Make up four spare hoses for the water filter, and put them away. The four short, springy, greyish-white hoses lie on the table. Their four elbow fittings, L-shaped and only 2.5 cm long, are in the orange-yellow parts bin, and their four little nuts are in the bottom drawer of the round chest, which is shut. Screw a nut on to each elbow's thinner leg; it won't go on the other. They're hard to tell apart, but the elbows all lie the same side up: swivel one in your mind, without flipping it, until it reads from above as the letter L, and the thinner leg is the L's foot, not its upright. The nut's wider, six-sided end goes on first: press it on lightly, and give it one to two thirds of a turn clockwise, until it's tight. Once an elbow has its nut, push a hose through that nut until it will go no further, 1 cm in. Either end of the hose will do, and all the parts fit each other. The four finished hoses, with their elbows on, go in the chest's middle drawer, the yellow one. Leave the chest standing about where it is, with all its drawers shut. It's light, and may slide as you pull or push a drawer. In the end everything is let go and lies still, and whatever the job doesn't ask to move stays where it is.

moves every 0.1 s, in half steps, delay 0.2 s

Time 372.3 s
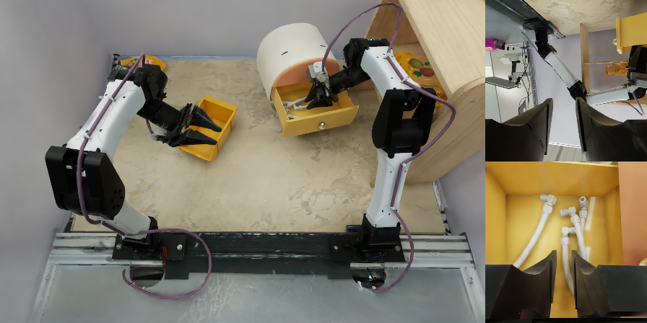C564 R545690396418557493481484597020 L480659346576563484525495597034

R502504495
hold
R498498496
R497496499
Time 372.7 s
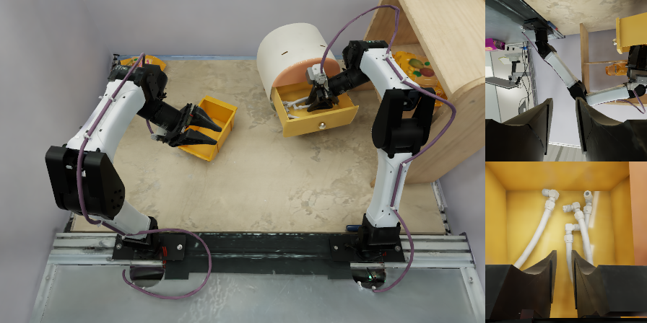C564 R546692395420559493481486597020 L480659346576563484525495597034

R497496499
R499494498
R500494500
R500494500
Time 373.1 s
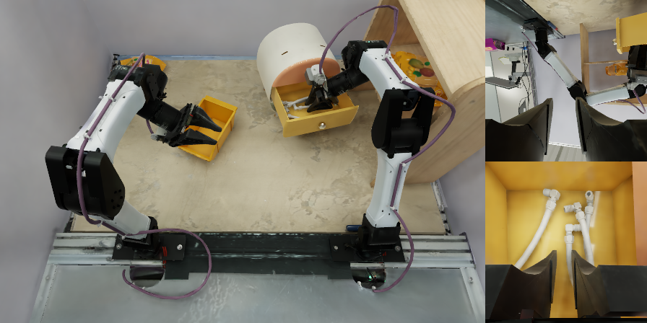C564 R546692395420560492480487597020 L480659346576563484525495597034

R499496503
R499496503
R500498504
hold
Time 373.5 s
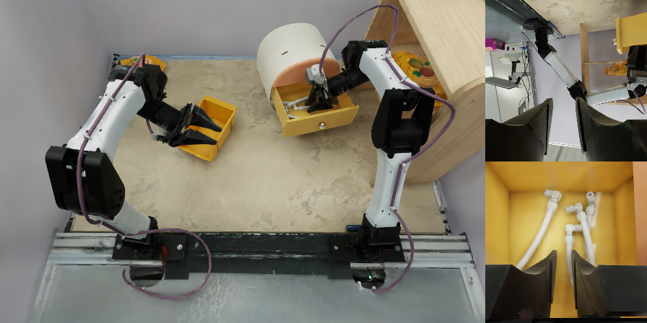C564 R546691394420560492480487597020 L480659346576563484525495597034

hold
hold
hold
R499482503508500503500
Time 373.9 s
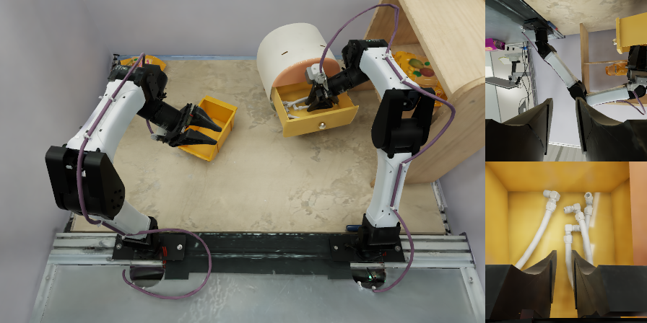C564 R546691395420560492480486597020 L480659346576563484525495597034

R496460506515500505500
R495432504522500506500
R493404503529502507500
R493372488530506505500
R493352473526512505500
R500368444513530495500
R508394419501548487500
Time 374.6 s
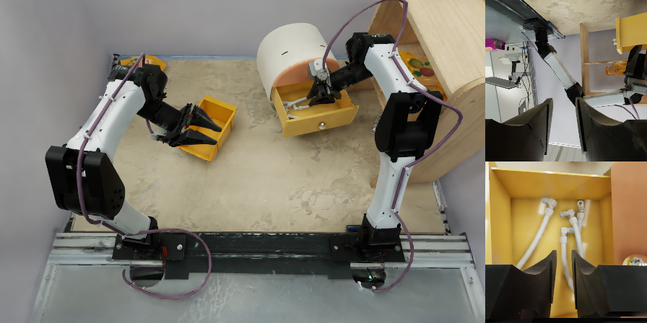C564 R546678394420560500482476595020 L480659346576563484525495597034

R521442405489570479508
R531468412490584476508
R539496438493598483510
R544512460498606490505
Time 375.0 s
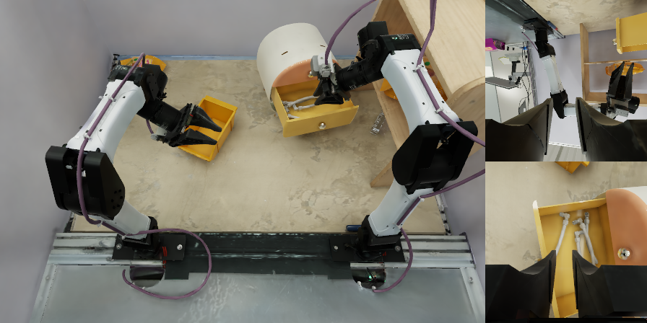C564 R546664377427566516502479598027 L480659346576563484525495597034

R543524484504610505507
R543526500511612515500
R542528517519610529506
R538526530526608537500
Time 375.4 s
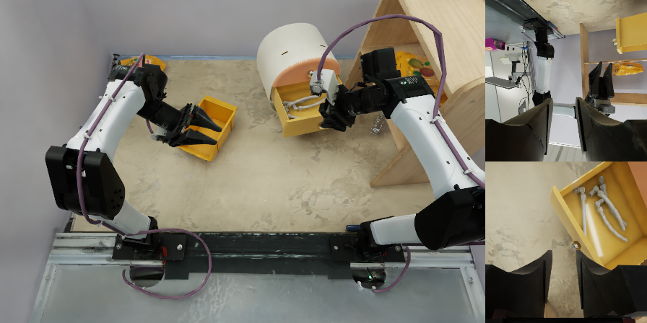C564 R551669364444572541543482588035 L480659346576563484525495597034

R536526539532604547506
R532524545536600555500
R528518551538588556505
R524510557539578553500
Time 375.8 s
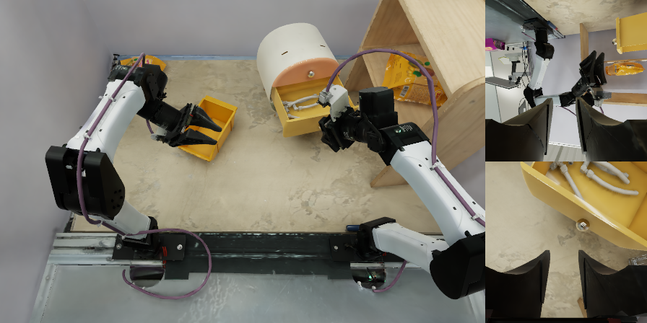C564 R556680361461564566580488559041 L480659346576563484525495597034

R513506564536556539500
R508506566533538527500
R504490557529524518500
R503482544525516513500
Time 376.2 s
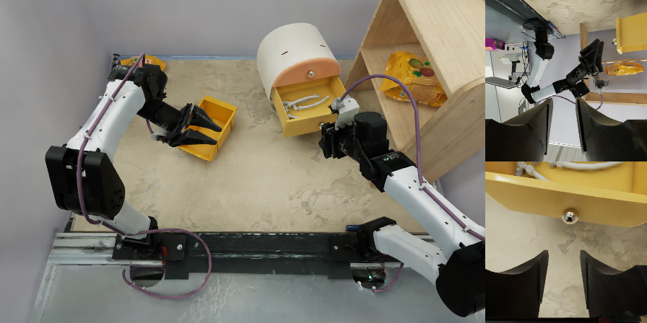C564 R558688365472553580594498534043 L480659346576563484525495597034

R505472533524512510500
R506472526520510507500
R508480520517510504500
R509486518514510503500
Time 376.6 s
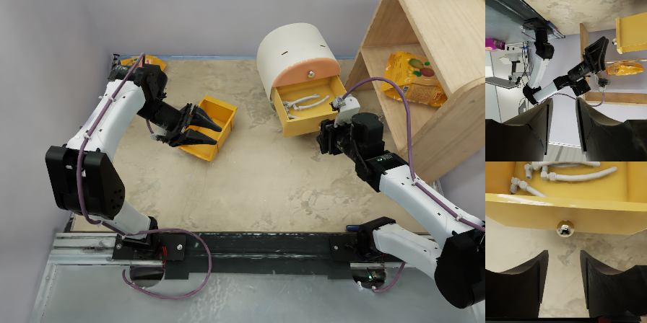C564 R557688368472548583595501531043 L480659346576563484525495597034

R509486516512508504500
R505486513512506504500
R500484511510504502500
R499486507507502501500
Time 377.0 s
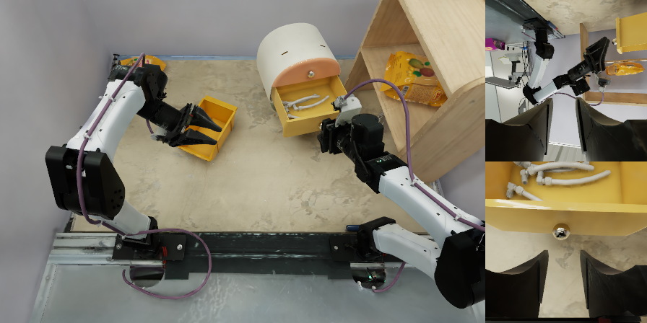C564 R558687369475546585596500528043 L480659346576563484525495597034

R500490504
R498494501
R497496499
hold
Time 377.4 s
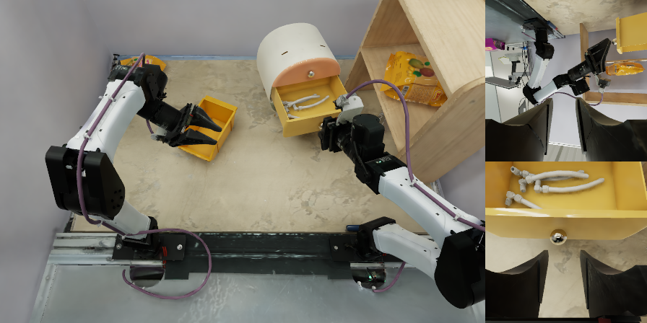C564 R558686371476543587597500526043 L480659346576563484525495597034

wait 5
R488502514
R480502530
R476500542
R480490551
R485476558508502503500
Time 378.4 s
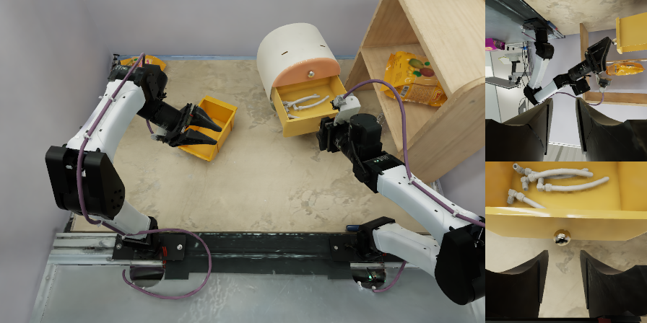C564 R556689372475546585596500528043 L480659346576563484525495597034

R486472560510502504500
R483474579510502504500
R478476593509502505500
R473476608510500504500
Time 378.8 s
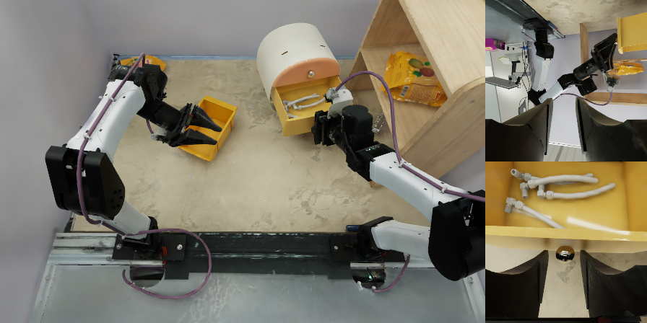C564 R554689378476547585596499528043 L480659346576563484525495597034

R472474615510500504500
R476472614510500504500
R475472612510500504500
R481474595510500504500
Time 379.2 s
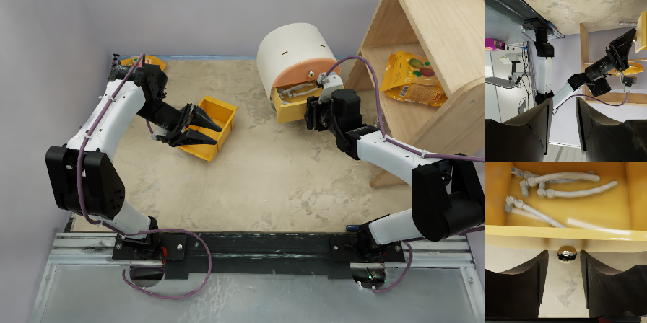C564 R549690393476548585596499527043 L480659346576563484525495597034

R485476578510500504500
R489476563510498504500
R490476558510498504500
R493478546510498504500
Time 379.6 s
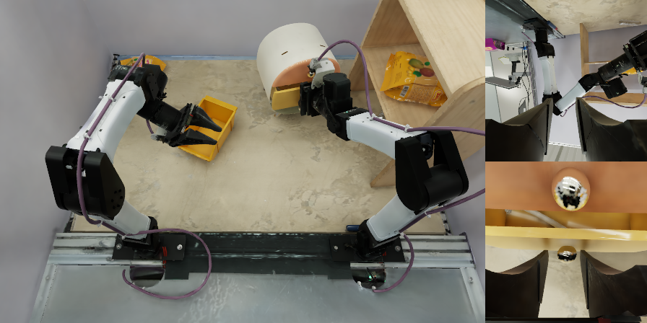C564 R546689403476547585596500527043 L480659346576563484525495597034

R497480536510498502500
R501482523508498503500
R501482523508498503500
R501482523508500503500
